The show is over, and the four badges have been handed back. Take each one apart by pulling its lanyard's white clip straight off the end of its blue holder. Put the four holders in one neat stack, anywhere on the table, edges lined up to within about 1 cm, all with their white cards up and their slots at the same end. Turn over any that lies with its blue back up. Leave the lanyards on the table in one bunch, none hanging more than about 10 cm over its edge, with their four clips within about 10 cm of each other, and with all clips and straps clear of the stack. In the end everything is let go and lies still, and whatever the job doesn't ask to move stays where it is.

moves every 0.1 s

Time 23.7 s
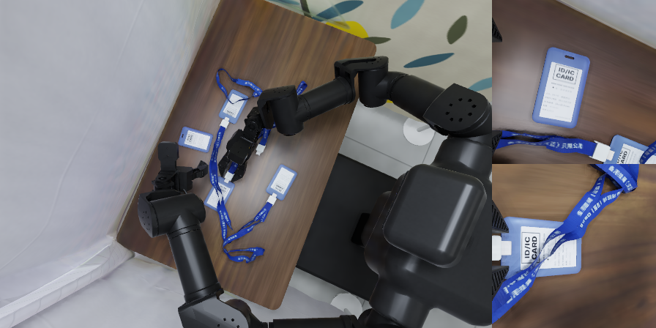C584 R482774265468574442412498547028e587717325 L451755276502592538600500495082e491672184

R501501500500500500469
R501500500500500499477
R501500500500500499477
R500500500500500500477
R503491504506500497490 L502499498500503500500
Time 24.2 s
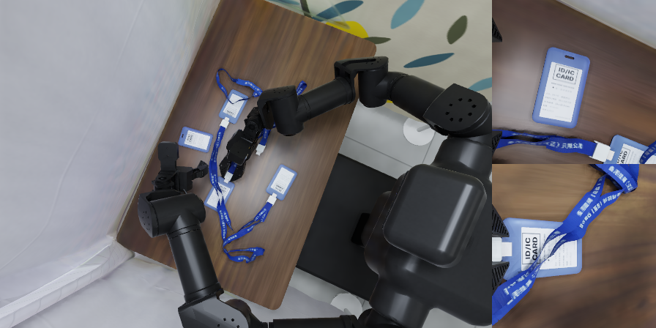C584 R483773265469576443412499547024e586716325 L451755275502592538600500494082e491672183

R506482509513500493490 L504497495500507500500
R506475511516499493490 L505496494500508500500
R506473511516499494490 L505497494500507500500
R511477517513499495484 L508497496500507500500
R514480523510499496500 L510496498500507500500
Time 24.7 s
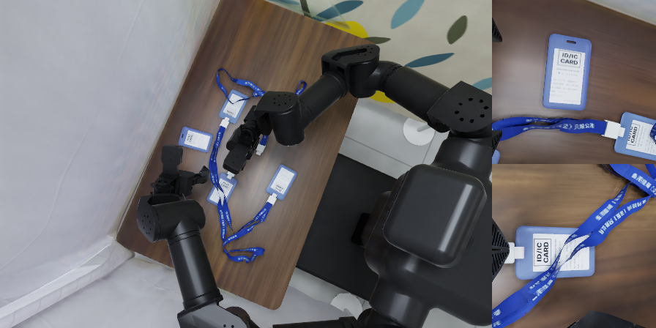C584 R488764271479590462411499547000e576707328 L454754273506593537598500483082e491670181

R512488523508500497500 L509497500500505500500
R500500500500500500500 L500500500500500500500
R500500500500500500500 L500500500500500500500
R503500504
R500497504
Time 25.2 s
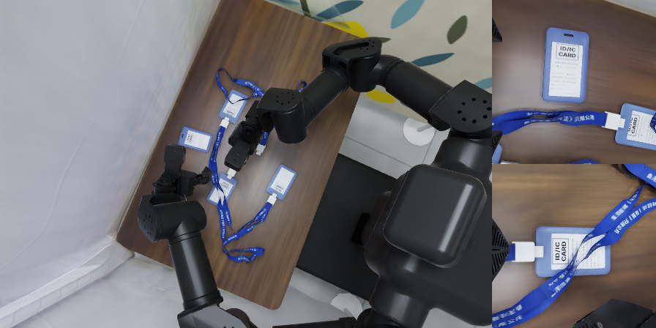C584 R490762276481593467412499547000e576704330 L456753272507593537598501479082e491670180

hold
hold
R497504495496500502516
R493508488492500504516
R493513486490501504530
R493513486489501504522
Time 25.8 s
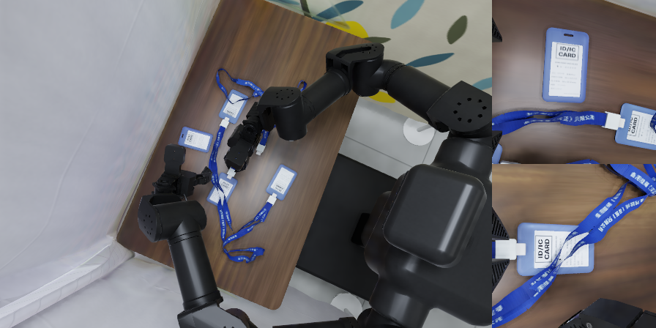C584 R487765271476587457411498546023e580709329 L456753272507593537598501479082e491670180

R495515488491501503524
R496516492494501502516
R498514493495500501510
R499507497
R500506500
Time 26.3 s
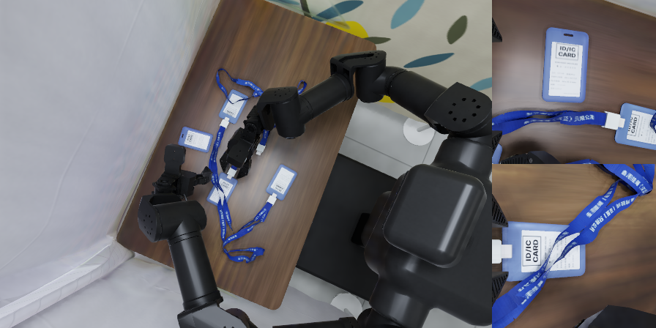C584 R485770268473582450412499547043e584714327 L456753272507593537598501479082e491670180

R499506499
R500508500
R500508500
R500506500
R500506499
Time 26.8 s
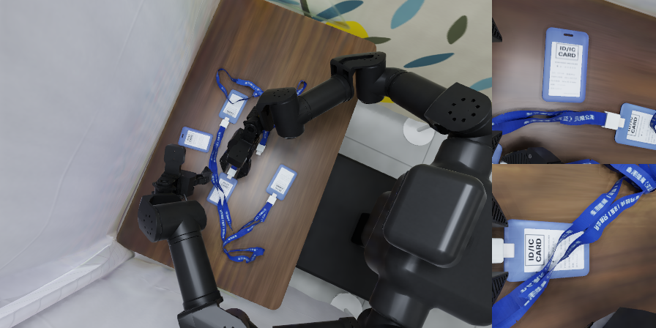C584 R485773268473582450412500547043e584714326 L456753272507593537598501479082e491670180

R500507499
R501506499500500500460
R500503500500500500460
R500501500500500500468
R500501500500500500477
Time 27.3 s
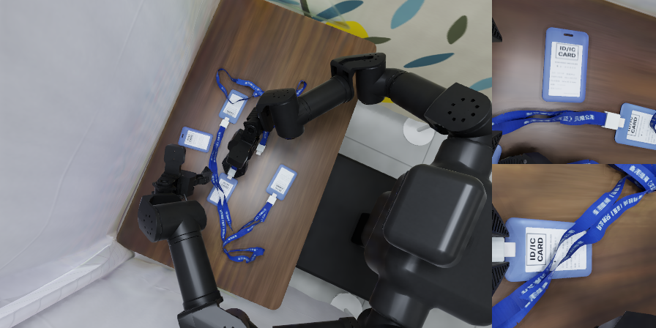C584 R485775268473582450412499547024e584714326 L456753273507593537598501479082e491669180

R500501500500500500477
R500501500500500500477
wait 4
R504490506507500496490 L502498497500502500500
R509480512514500493490 L504497495500504500500
R510473517516499493490 L504497493500505500500
R511472520515499494490 L506497493500505500500
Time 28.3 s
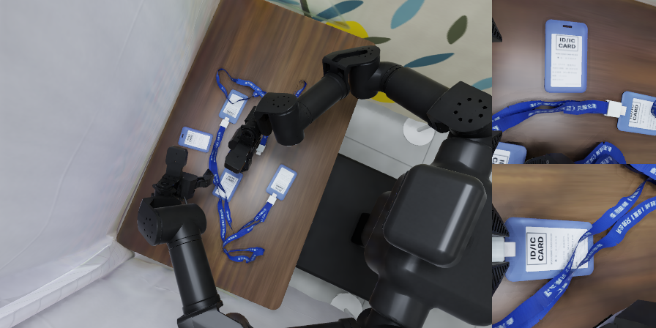C584 R490769274482592466412501548024e578708328 L458752271510592537596500473082e491669178

R512476525511499496490 L508497496500504501500
R514481528508499498490 L511496499500504501500
R513486528506500498490 L511497500500504500500
R511487526500499500490 L518497503500504500500
R511487530495498503490 L527496506500505500500
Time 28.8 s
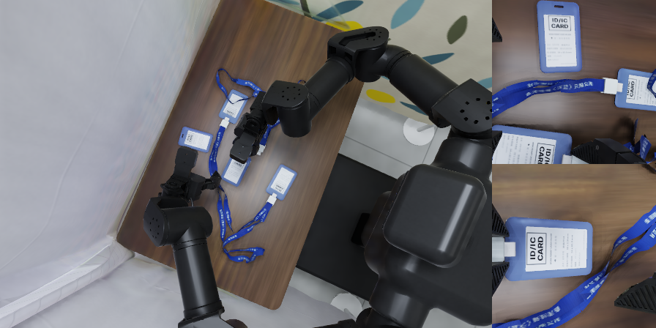C584 R497761287486595473411500546025e579699336 L466750271513592536594500466082e491667175

R508490529491499505490 L533495510500505500500
R504493522489499506490 L532494511500504501500
R503495518489499505490 L529495510500504501500
R502498512495500502490 L516497506e500505501
R501498510496501502490 L512498505500502500500e500506501
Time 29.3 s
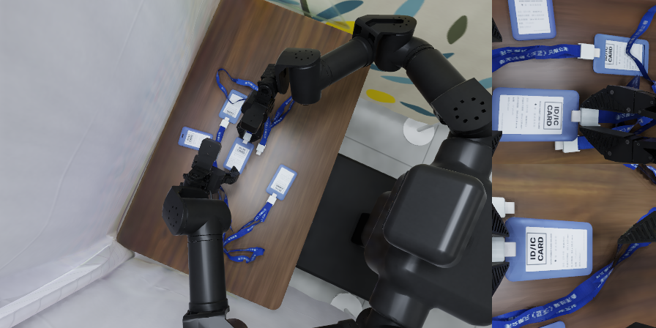C584 R498759296479589459410499544025e594700344 L478748275515593535592501460082e491666175

R500496507495499503490 L516499506
R501497511495500502490 L516499506500502500500
R501497508496500502490 L513499505
R501498507497500502490 L510499504
R500498505497500501490 L508499503500501500500
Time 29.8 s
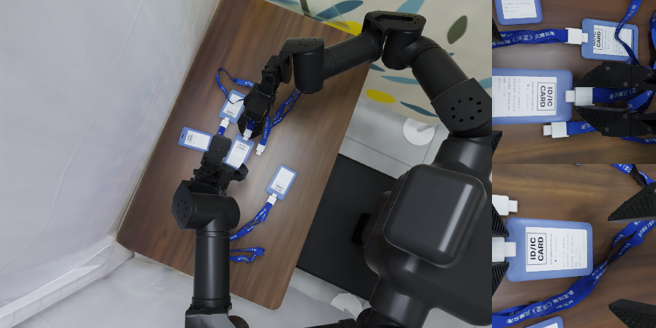C584 R499758299476585452410499543025e599700345 L485747277516592535591500458082e491667176

R500498505497500501490 L507500503
R500497505 L507500503
R501497505498500501490 L507500503500501500500
R501497503 L507500502
R501498503 L504500501
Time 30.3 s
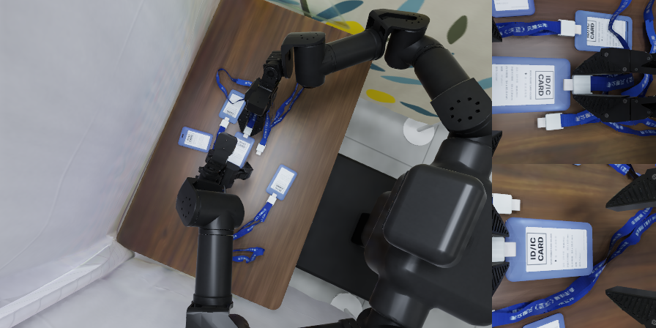C584 R499758301475583449410499543025e601701346 L488747278517592535590500457082e491667177

R500498501
R500498500
R500498500
R500498500
R500498500
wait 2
L502513507
L504527513501499501500
L505525510
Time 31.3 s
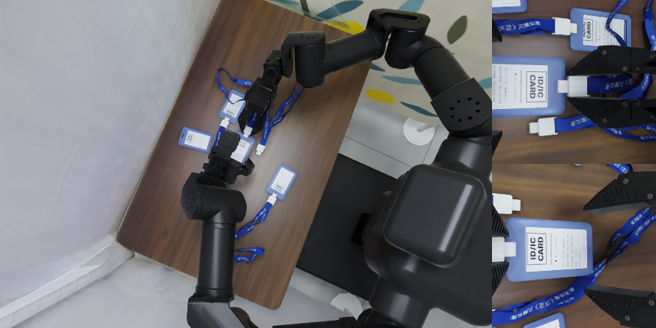C584 R499757301475583449410499543025e601700346 L490753281515592535590501457082e491670180

L504521506
L502520509
L502514505501500500460
L500505501501500501460
L498500499500500501460
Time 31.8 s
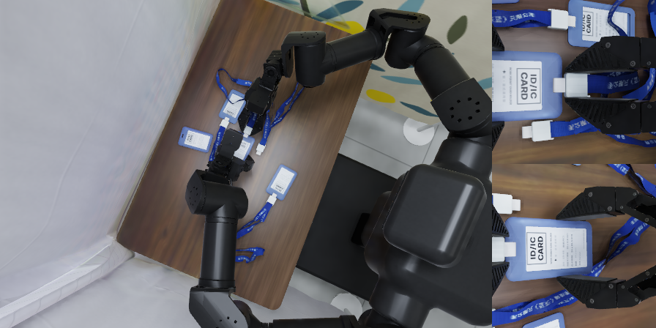C584 R499757301475583449410499543025e601700346 L491759284515592536591502458066e491674183

L499500500500500500460
L499500500500500500460
L499500500500500500460
R502500505 L498500498
R504500509 L498500496
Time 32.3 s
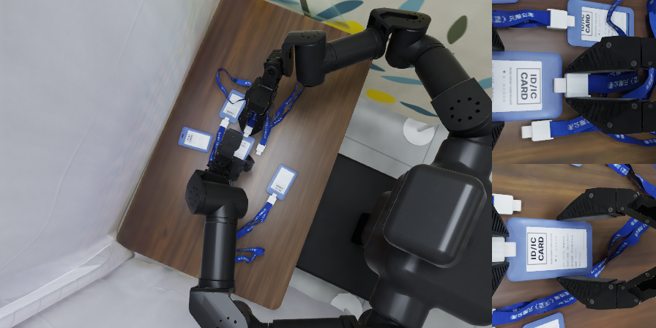C584 R499757301475582449409499542025e602700346 L491759284515592536590502457066e491675182

R505500513 L497500494
R505501513 L497500494
R503507503 L493501500500492500490
R501511492 L489502505500484500490
R501513486 L488503506500481499490
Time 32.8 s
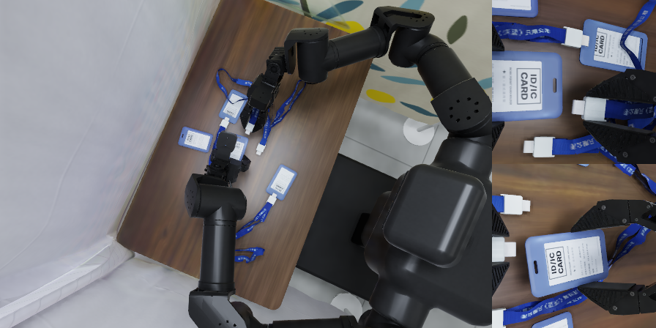C584 R500759303475582449410499543025e603700347 L486760283509592538596502472066e492677181

R501513484 L488502507500481499490e504521505
R501513485 L488502507500481499490e505524506
R501513484 L491502509501481498490
R500513484 L489503508501481499490
R500513484499501500490 L488503507501480499490
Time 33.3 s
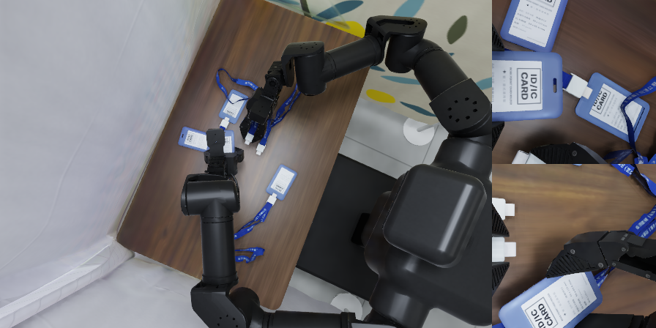C584 R500764295474582449410499543025e602704344 L479762286494592539600503508066e494687185

R501508491 L488503506500480498490
R502504496 L488503507500481498490
L488503507501481499490
L488504506501481498490e506511508
L488504506500481498490e505508508
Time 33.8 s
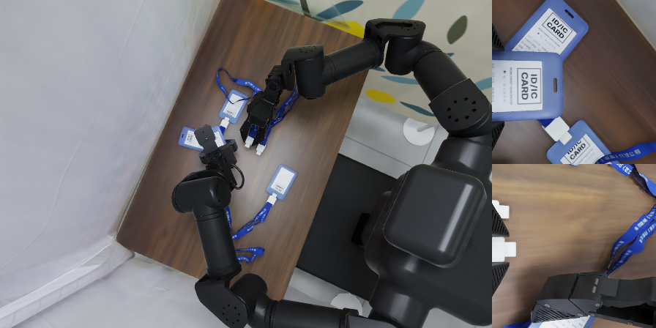C584 R500766294474582449410499544025e602705343 L472763289483592535591501542066e498695190

L486503506500480500490
L488504507501480499490
L489505506500481498490
L488504506500481499490
L488504506501481499490
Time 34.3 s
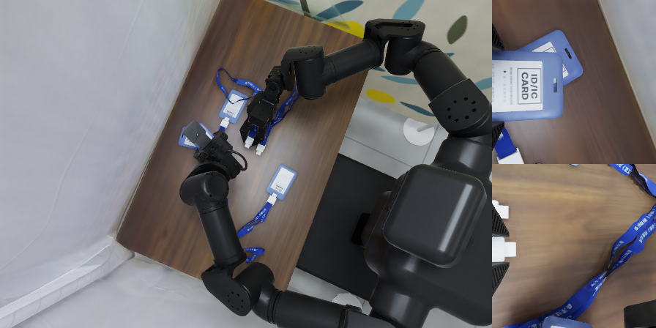C584 R500766294474582449410499544025e602705343 L464764292471592526570501572066e502701196

L489505506501481498490
L489505506500481499490
L495503504500489499490
L496503503500490499490
L491502503500487499490
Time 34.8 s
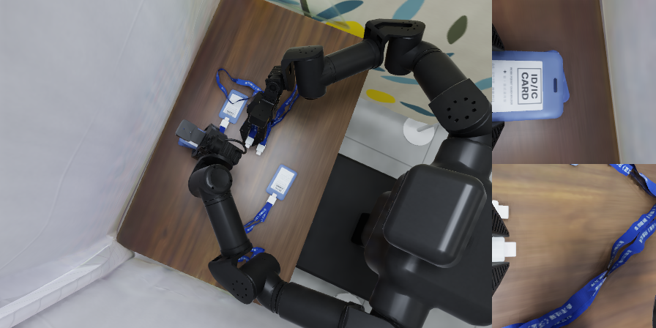C584 R500766294474582449410499544025e602705343 L459766295466592518548501588066e505703201

L494503505500489499490e501496509
L496502502500494500490e497494502
L495500500500494501490
L494501501500491500490
L495502503500491499490
